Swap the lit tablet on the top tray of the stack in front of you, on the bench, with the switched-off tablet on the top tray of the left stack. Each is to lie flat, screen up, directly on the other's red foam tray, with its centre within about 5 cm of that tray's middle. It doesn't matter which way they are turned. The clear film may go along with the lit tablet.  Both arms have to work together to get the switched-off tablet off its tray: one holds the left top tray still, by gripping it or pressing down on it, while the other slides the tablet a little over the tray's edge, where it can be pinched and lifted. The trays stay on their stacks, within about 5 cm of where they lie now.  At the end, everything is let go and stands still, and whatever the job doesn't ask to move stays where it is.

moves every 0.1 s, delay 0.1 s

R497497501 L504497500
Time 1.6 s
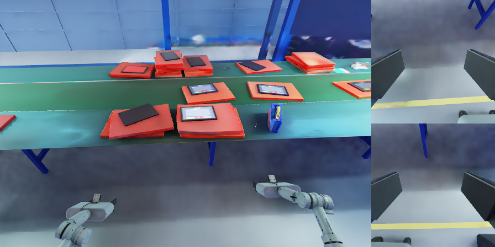C540 R604709378498576565600500503087e611654239 L405717360499574568600503498087e398654219 E500540

R497491503500500499500 L506495498499502500500
R491486504498500499500 L515489498499504500493
R485481506497500500500 L522483498499505500493
R479474508497500500500 L530477499499507500489
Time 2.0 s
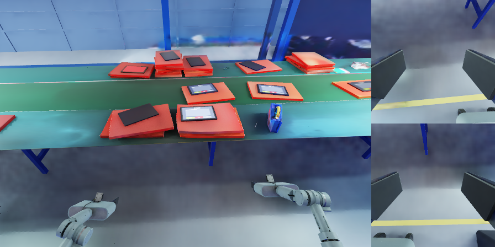C540 R600706377498579562600501503087e608654242 L411713359502574567600503493082e398654220 E500540

R475470508497500499500 L536473499499509500490
R471468509496500499500 L539470499499509500487
R471467509496500500500 L540469499499509500490
R471466510497499500500 L541469499499510500488
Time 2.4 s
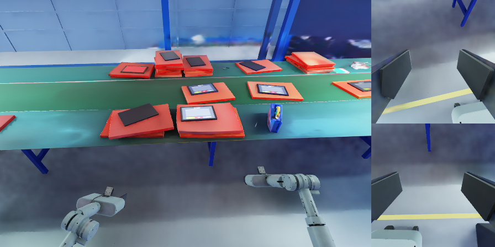C540 R587695379498583555600501502087e600652251 L428700359511575565598504479065e398655225 E500540

R471468509496499499500 L541470499499510500490
R470467510496500500500 L541470499499510499487
R471466510496500500500 L541470499499509500489
R471467509496500500500 L541469500499509500487
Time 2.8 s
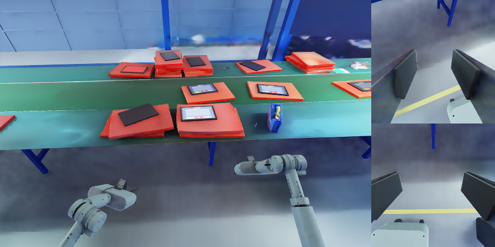C540 R573683381498587549600500503087e591648264 L446687359521576561594503465047e401655234 E500540

R471467509496500500500 L542468499499510500489
R471467508496500500500 L541468500500510500487
R471468509496500499500 L541469499499510500490
R470468509495499499500 L540469499499509500487
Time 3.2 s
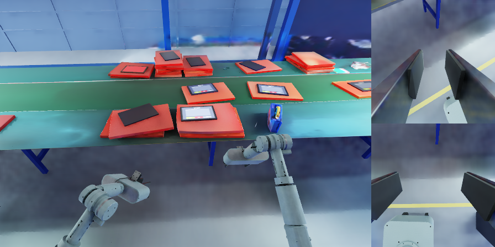C540 R562673383498591542600500503087e583641275 L462676359528577557588503453030e406654244 E500540

R469467508495499500500 L540468500499509500489
R471467508496500500500 L540469500499510500488
R471468508496500500500e487474528 L540469501499509499491e508488538
R476473507497500500500e492477524 L533475499499507500494e503488534
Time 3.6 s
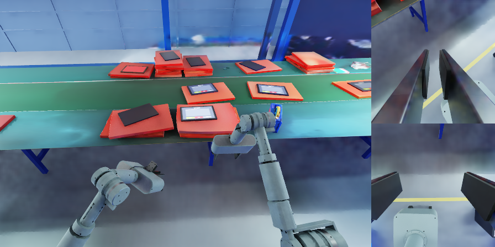C540 R549661385499594534600500503087e574631286 L480662359536578551581501441012e414651258 E500540

R482477507498500500500 L525479500500507501500
R488483505 L517486500499505500500
R493489503499499500500 L509493499
R498493503 L503497499e492497508
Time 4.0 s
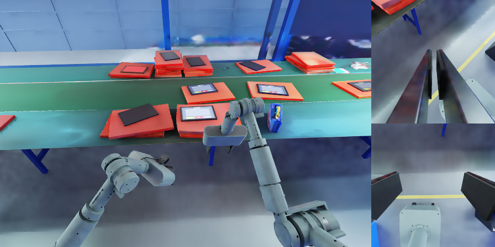C540 R541654386499595530600500503087e571624293 L491654359540578547575501434005e416647269 E500540

R501495503 Le490498505
R501497502 L497502499
R501497502 L498502498
R502496501 L499502498
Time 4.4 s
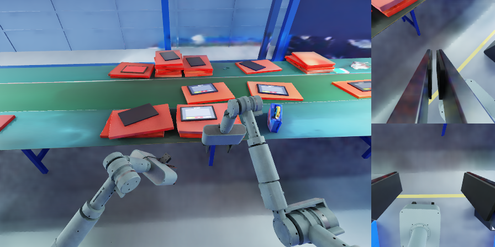C540 R540653386499595530600500503087e570623294 L492653359541578547575501434005e415646271 E500540

R501498501 L498501499
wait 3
B505500501
B510501501
B515501501
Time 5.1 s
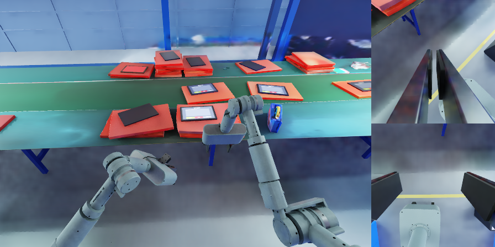C540 R541653387499595530600500503087e570623295 L492653359541578547575501434005e415646272 E500540

B518501501
B519502501
B519502501
B519502500
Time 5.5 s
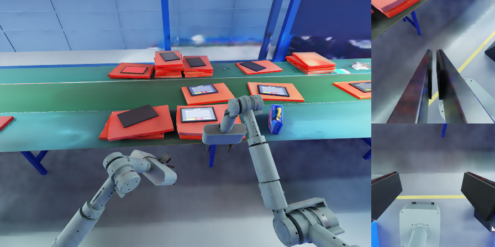C541 R535654384499595530600500503087e565624292 L487655356541578547575501434005e410647268 E500540

B519502501
B520502501
B520503501
B520503501
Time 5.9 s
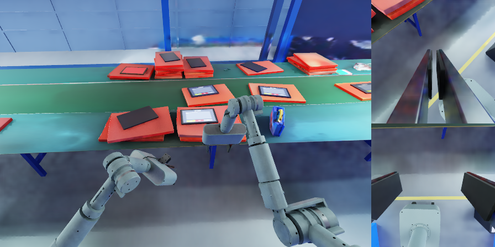C540 R536653388499595530600500504087e566623295 L487653359540578547575501434005e411646271 E500540

B519503501
B519502501
B519502501
B519502501
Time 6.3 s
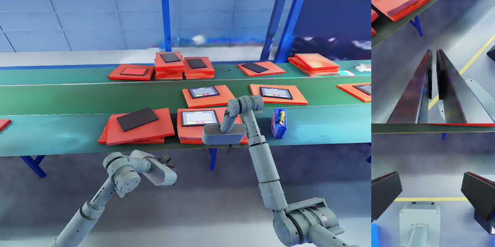C540 R536654390499595530600500503087e565624298 L487655362541578547575501434005e410648274 E500540

B519502501
B519503501
B519503501
B520503502
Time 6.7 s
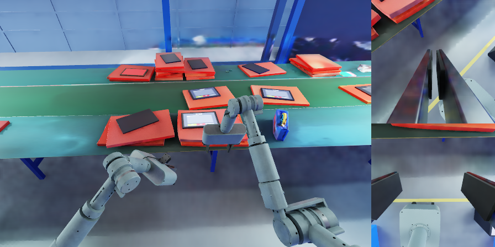C540 R534652385499595530600500504087e564622293 L485653356540578547575501434005e409645268 E500540

B520502502
B520502501
B519502501
B519502501
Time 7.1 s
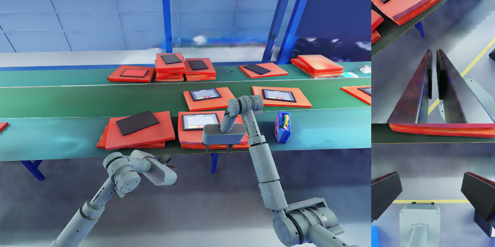C540 R537653385499595530600500504087e567623293 L488653357541578547575501434005e412646269 E500540

B519503501
B519503501
B519503501
B519502501
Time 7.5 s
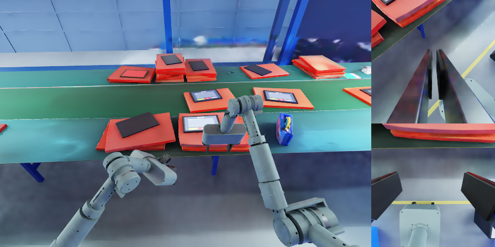C541 R534654384499595530600500503087e564624292 L485654356541578547575501434005e409647268 E500540

B519502502
B520502501
B520503501
B520503501
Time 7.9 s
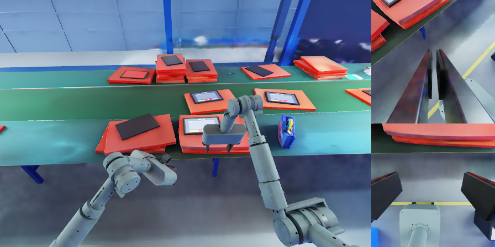C540 R533656390499595530600500504087e563626298 L484657362541578547575501434005e408649274 E500540

B520503501
B519502502
B519502502
B519502501
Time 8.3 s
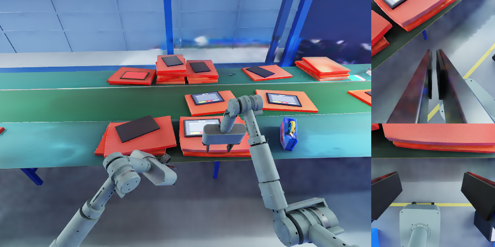C540 R536652385499595530600500503087e566622292 L487653356541578547575501434005e411645269 E500540

B519502501
B519503501
B519503501
B519503501
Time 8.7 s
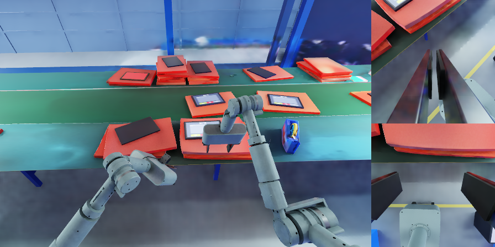C540 R535650381499595530600500504087e566620289 L487651352540578548576501435005e411643264 E500540

B520502501
B520502501
B520502501
B519502501
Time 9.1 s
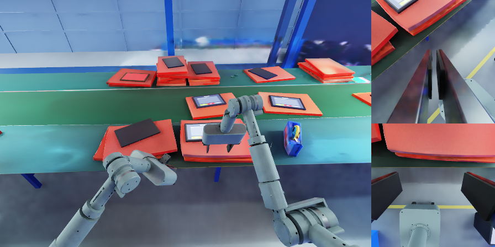C540 R537654384499595530600500504087e567624292 L489654356540578547575501434005e413647267 E500540

B519503502
B519503502
B519503501
B519502501
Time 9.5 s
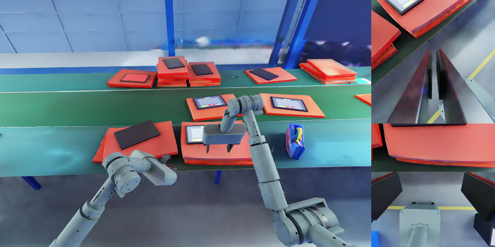C540 R534652390499595530600500503087e564622298 L486652362541578547575501434005e409645274 E500540

B519502501
B520502501
B520502501
B520503501
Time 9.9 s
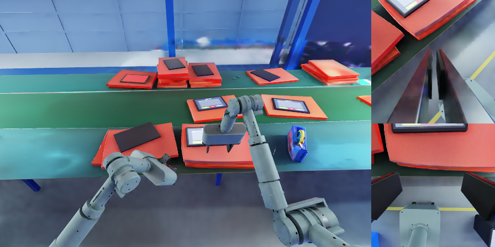C540 R537654388499595530600500504087e567624295 L489654359541578547575501434005e412647272 E500540

B520503501
B519503501
B519502501
B519502501
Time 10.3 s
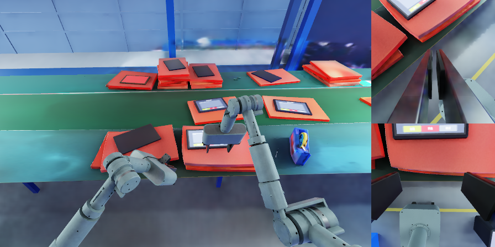C540 R533652386499595530600500503087e563623294 L485653358541578547575501434005e408646270 E500540

B519502501
B519502501
B519503501
B519503502
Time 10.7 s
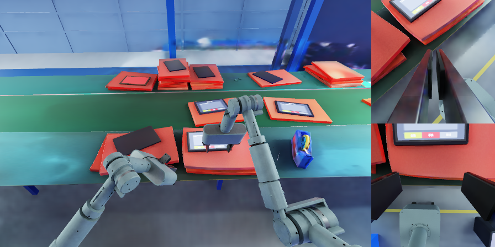C540 R535650385499595530600500503087e565620293 L487650357541578547575501434005e410643269 E500540

B520503502
B520502501
B520502501
B519502501
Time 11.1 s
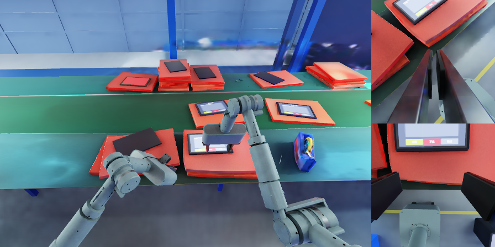C540 R538653389499595530600500503087e567623296 L489653361541578547575501434005e412646273 E500540

B519502501
B519503501
B519503501
B520503501
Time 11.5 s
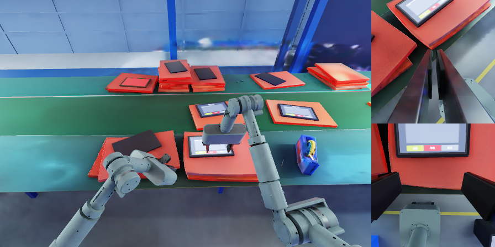C540 R537654386499595530600500503087e567624294 L488654358541578547575501434005e412647270 E500540

B520502501
B520502501
B519502502
B519502501
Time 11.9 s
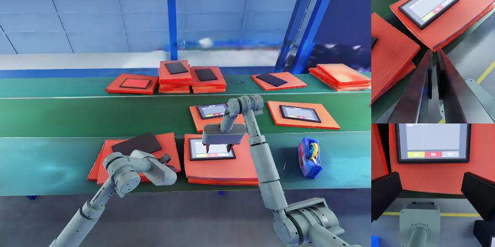C540 R536652388499595530600500503087e565622295 L487652359541578547575501434005e410645272 E500540

B519503501
B519503501
B519503502
B519502501
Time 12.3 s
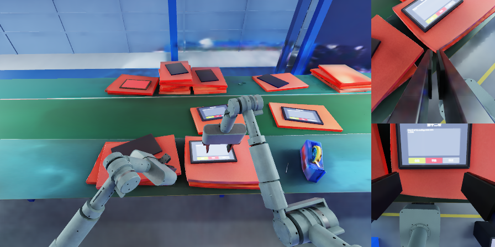C540 R536652386499595530600500503087e565622293 L487652357541578547575501434005e410645270 E500540

B520502501
B520502501
B520502501
B519503501
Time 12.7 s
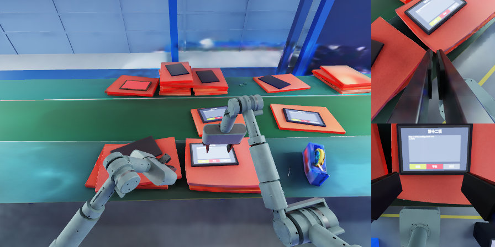C540 R538653384499595530600500504087e568624292 L489654356541578547575501434005e413647268 E500540

B519503501
B519503501
B519502502
B520502502
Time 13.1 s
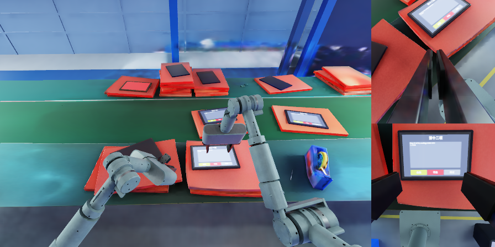C540 R534652384499595530600500504087e565622292 L486652356540578547576501435005e410645267 E500540

B520502501
B520502501
B519502501
B519503501
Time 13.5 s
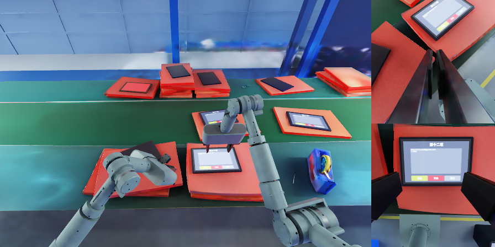C540 R539654386499595530600500504087e568624294 L490654358541578547575501434005e413647270 E500540

B519503501
B519503501
B519502502
B519502501
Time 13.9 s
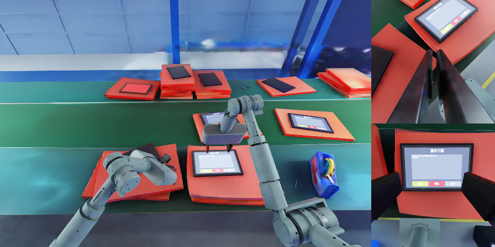C540 R536652386499595530600500504087e566622293 L487652357540578547575501434005e411645269 E500540

B519502501
B520502501
B520503502
B520503501
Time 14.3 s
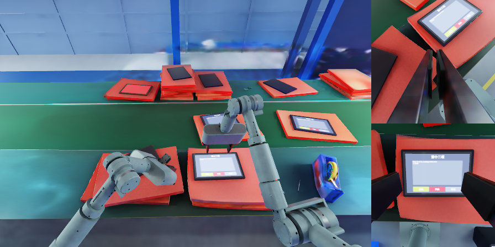C540 R537653387499595530600500503087e567623294 L488653358541578547575501434005e412646270 E500540

B519503501
B519502501
B519502501
B519502501
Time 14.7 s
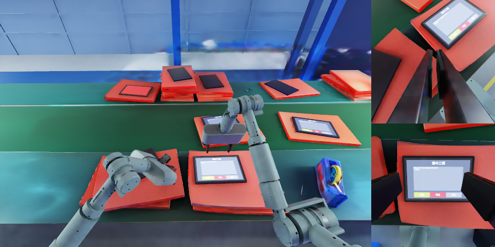C541 R535654384499595530600500503087e564624292 L486655356541578547575501434005e409647268 E500540

B520502501
B520502501
B520503501
B519503502
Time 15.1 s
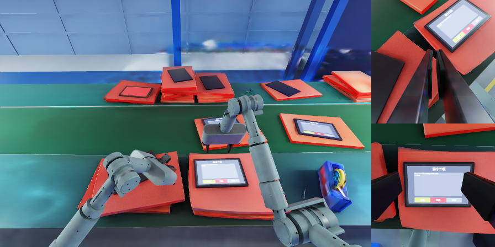C539 R536649389499595530600500504087e566619296 L487650360540578547575501434005e411643272 E500540

B519503502
B519502501
B519502501
B519502501
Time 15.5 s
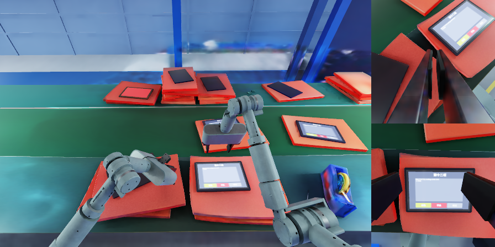C540 R536654388499595530600500503087e565624295 L487654360541578547575501433005e410647273 E500540

B519502501
B515502501
B510502501
B505501501
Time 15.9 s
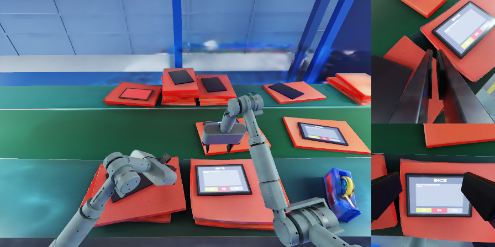C540 R535652386499595530600500503087e565622293 L486652358541578547575501434005e410645269 E500540

hold
hold
hold
R500501500 L501502500500501500500
R500502501 L503503500
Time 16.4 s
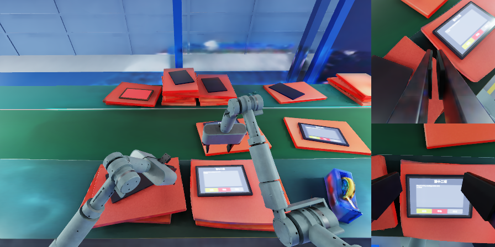C540 R535652385499595530600500503087e565622293 L487653357541578547575501434005e409645269 E500540

R500505502 L504505501500502500500
R500508502 L505508501e488498505
R500510503499500500500 L506510501500503500500e487498506
R500510504e506499504 L507510502501504500500
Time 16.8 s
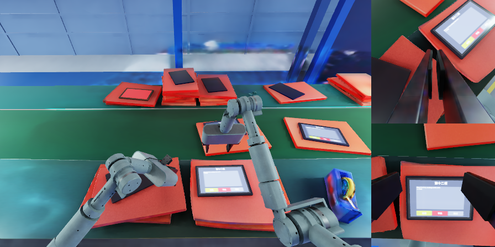C540 R535654386499595530600500503087e565622293 L488656357542578546573500432005e407645270 E500540

R500511503498500500500e507499504 L507510503500503500500
R501511503 L507511502500503501500
R500510504 L508511502500503500500
R500511504499500500500 L508511501500503500500e493498505
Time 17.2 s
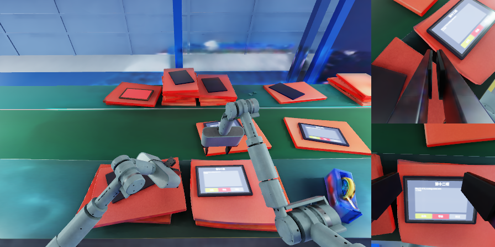C540 R535659388499596528600500504087e566622294 L492661358545578543569500428005e406645271 E500540

R500511503498500500500 L507511502500503500500e493497506
R500511503 L507511502500503500500
R500511503499500500500 L507511502500503500500
R500511503 L507511502500503500500
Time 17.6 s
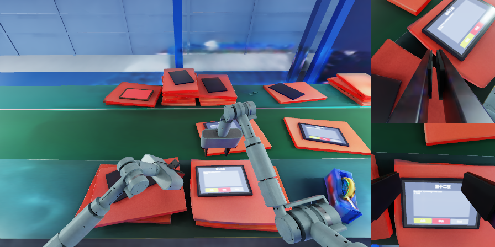C540 R535665389499597526600500504087e566621294 L496665359547578541566500425005e404644272 E500540

R500511503498500500500 L508511502500503501500
R500511503 L508510502500503501500
R500510504 L508510502500504500500
R500511504499500500500 L507511502500504500500
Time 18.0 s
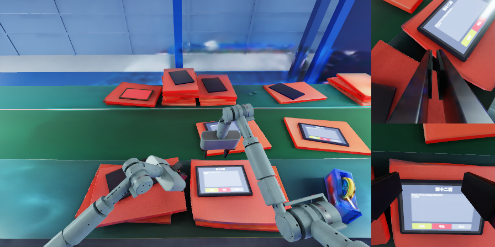C540 R535669391499597524600500504087e567621295 L499670360548578539562501421005e404644273 E500540

R500511503 L507511502500503500500
R500510503499501500500 L507510501500503500500
R500506502 L504506501e496497505
R500505502499500500500 L504505501e496497506
